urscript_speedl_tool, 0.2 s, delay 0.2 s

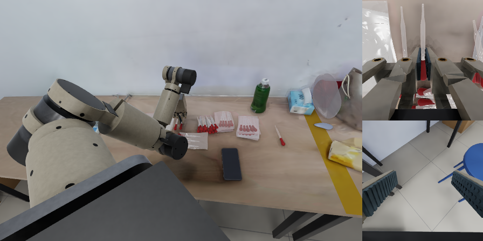R 610 720 -117, 53 74 42, 61 1 -80, 76. L -96 660 620, 2 99 10, 99 -1 -16, 6. Base. Head 52 52. Camera 684, -11 72 68, 99 15 0

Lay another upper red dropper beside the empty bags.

speedl(in_tool([0.000, 0.000, 0.000, 0.00, 0.00, 0.00]), a=5) # right
rq_move(0) # right
speedl(in_tool([0.001, 0.001, -0.001, 0.00, 0.03, 0.00]), a=5) # left
rq_move(214) # left
set_base([0.000, 0.000, 0.00])
set_head([0.00, 0.00])
